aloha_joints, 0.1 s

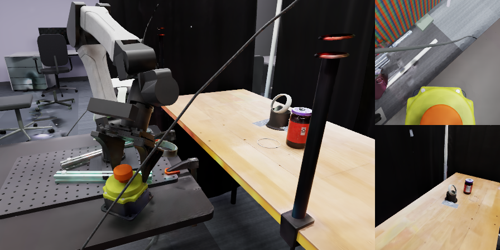R joints -66 69 45 -51 31 58, 35 -220 92, -39 -42 -82, -77 64 4, 70. Camera 8 -718 398, 28 89 -37, 95 -30 0
[-1.159, 1.205, 0.789, -0.883, 0.545, 1.016, 0.94]

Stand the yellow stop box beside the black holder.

[-1.152, 1.184, 0.815, -0.883, 0.588, 1.020, 0.76]
